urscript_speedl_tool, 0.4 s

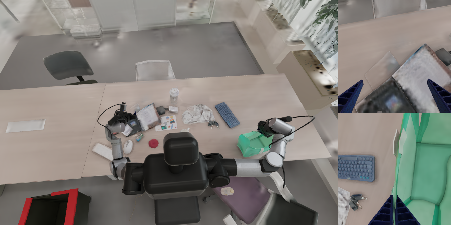R 688 1126 436, 11 94 33, 45 25 -86, 6. L -347 1137 616, 14 57 81, 98 1 -18, 103. Camera 1374, -1 88 47, 100 1 0

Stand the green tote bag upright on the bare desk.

speedl(in_tool([-0.006, -0.002, 0.073, -0.02, 0.00, 0.01]), a=5) # right
rq_move(255) # right
speedl(in_tool([0.000, 0.000, 0.000, 0.00, 0.00, 0.00]), a=5) # left
rq_move(0) # left
